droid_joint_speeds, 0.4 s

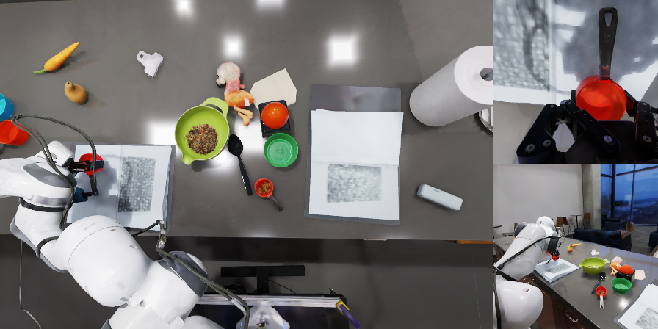R joints 30 57 29 -61 -40 120 61, 579 574 56, 23 0 -97, -5 100 -1, 71. Camera 448 -16 867, 13 6 -99, -4 -100 -6

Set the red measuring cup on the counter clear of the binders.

[-0.54, -0.63, 0.13, -1.12, 0.03, 0.45, 0.10, 0.65]
